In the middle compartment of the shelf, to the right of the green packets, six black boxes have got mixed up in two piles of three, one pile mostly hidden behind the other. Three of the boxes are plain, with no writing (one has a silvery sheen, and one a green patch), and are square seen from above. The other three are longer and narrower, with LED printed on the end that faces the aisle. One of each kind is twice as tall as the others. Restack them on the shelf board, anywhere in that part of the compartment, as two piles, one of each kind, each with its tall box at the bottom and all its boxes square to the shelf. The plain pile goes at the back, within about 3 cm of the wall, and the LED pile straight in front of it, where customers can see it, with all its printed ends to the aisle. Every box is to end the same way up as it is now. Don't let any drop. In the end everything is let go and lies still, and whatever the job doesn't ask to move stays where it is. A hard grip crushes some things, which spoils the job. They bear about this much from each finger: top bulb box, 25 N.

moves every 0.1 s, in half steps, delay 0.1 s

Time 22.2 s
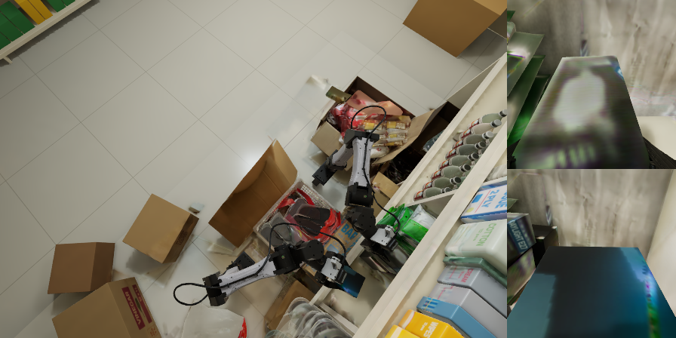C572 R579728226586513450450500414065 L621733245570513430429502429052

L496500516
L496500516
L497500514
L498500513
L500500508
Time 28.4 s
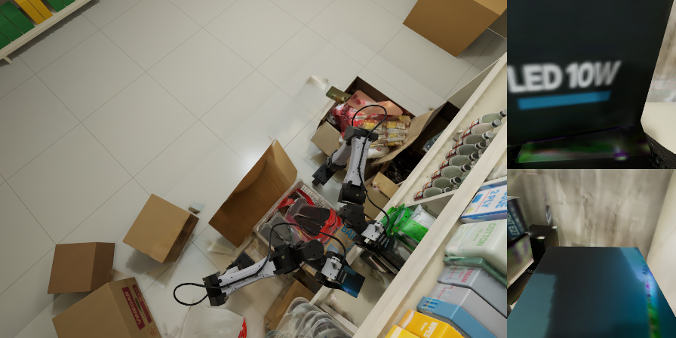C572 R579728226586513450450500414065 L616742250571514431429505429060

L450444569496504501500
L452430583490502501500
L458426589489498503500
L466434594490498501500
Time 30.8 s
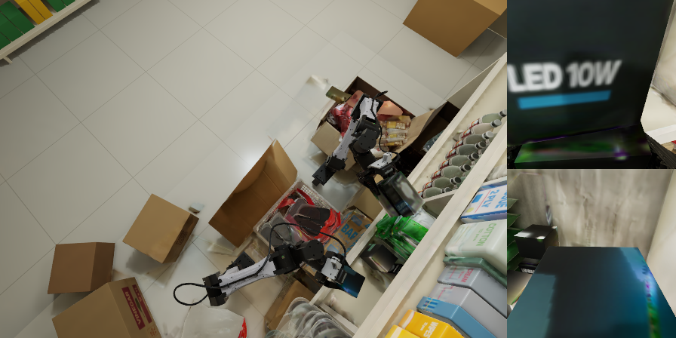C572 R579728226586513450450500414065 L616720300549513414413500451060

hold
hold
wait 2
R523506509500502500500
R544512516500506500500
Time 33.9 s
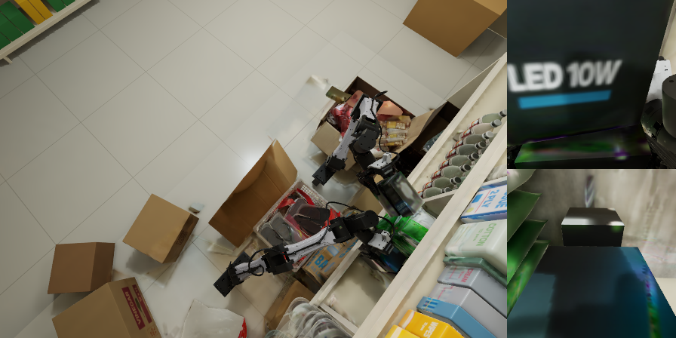C572 R625748243573513433433500426065 L616721300549513414413501451060

R500502497
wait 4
R499502501499500501522
R497502503499500501522
R484500515499500501514
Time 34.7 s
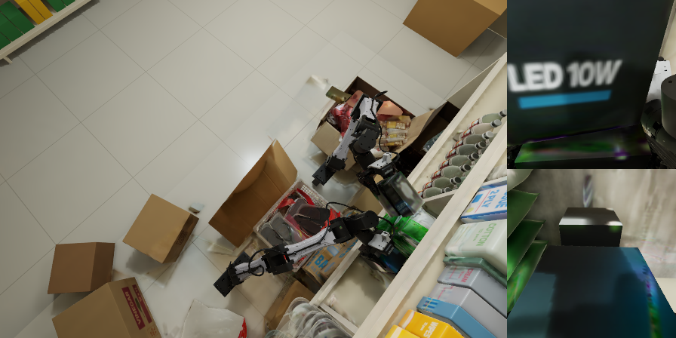C572 R625749242573513433432500426085 L616721300549513414413501451060

R473496527
R457494539
R447492549
R444502555497494508500
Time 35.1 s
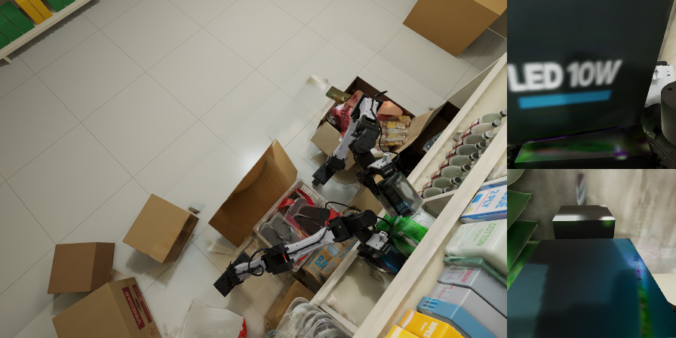C572 R623750244571512430430503429086 L616721300549513414413501451060

R446512553499492507500
R457534533499492507500
R470556521497492506500
R484558510500492500500
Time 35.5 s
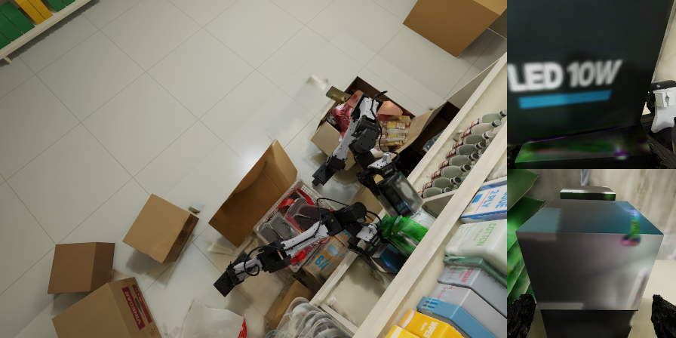C572 R617761249571515431431494428086 L616721300549513414413501451060

R490538504506494492500
R506504497510494485500
R520488489510492485500
R531476486509492486500
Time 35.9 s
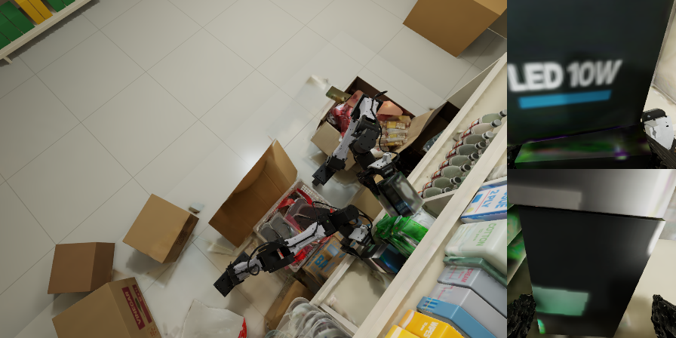C572 R616771248571515432432495427086 L616721300549513414413501451060

R540480478506492492500
R540484478503492494500
R541488485503492497500
R533486499503490497500
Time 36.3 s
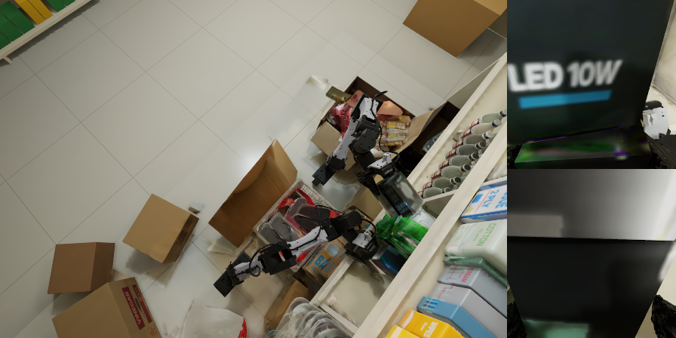C572 R620772242571514431431498428086 L616721300549513414413501451060

R524480507503490497500
R517478514501490499500
R514478517503490497500
R514478517503490497500
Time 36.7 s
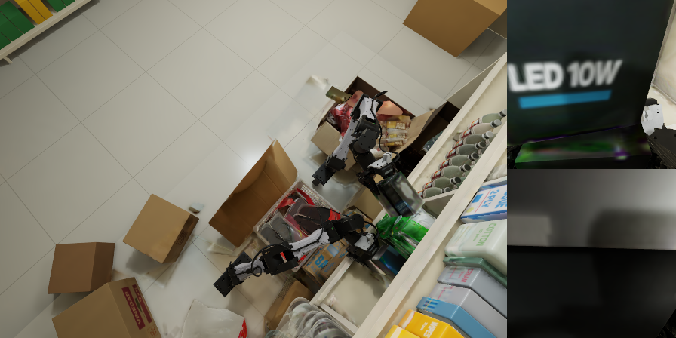C572 R621772241571514431431498428086 L616721300549513414413501451060

R514478517503490497500
R511482514500492497500
R507488510
R504496507
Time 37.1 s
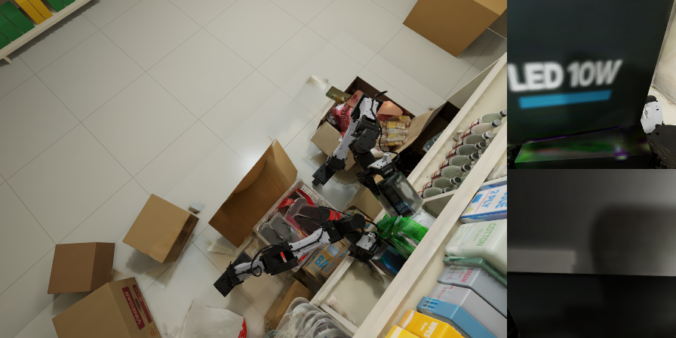C572 R623769243574513434433499425086 L616721300549513414413501451060

R501498504
hold
hold
hold
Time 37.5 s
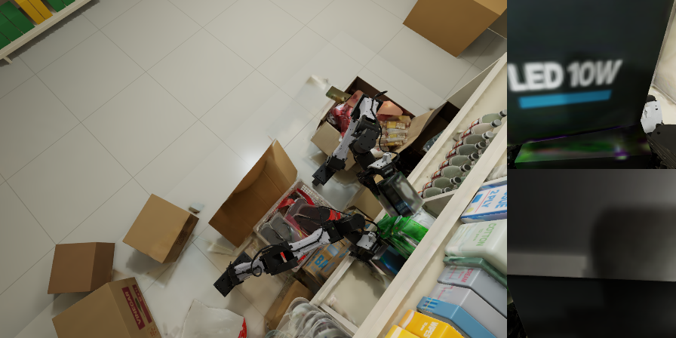C572 R623769243574513434434499425086 L616721300549513414413501451060

hold
hold
hold
R500502500501502501495
R500502500501502501495
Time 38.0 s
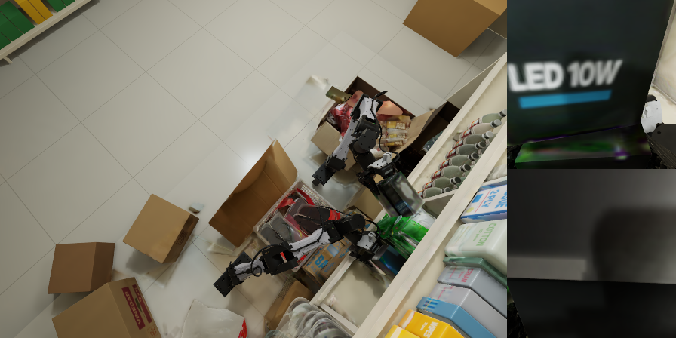C572 R624769243574513434434499425085 L616721300549513414413501451060

R499502499501502501491
R497504497500502503491
R497504497500502503491
R497504497499500501491
